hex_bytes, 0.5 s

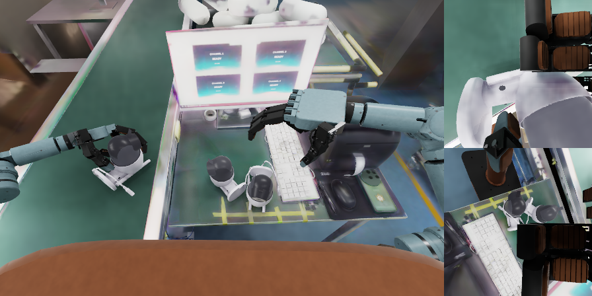R 157 407 322, 1 99 -17, 68 -13 -72, 123, tips -78 -50 122, -114 -187 106, -92 -203 100, -14 -81 60, 5 -91 51. L -294 507 356, 38 70 -61, 54 37 76, 82, tips -68 65 112, -94 164 114, -68 172 112, -12 82 61, 8 91 52. Base. Camera 692, -1 79 62, 100 1 0

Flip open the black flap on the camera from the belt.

8C688784480080080026B80080080080080080080080080080080080080080080083F80781A80C806808C0A800800800800800800800800800800800800800800800800800800
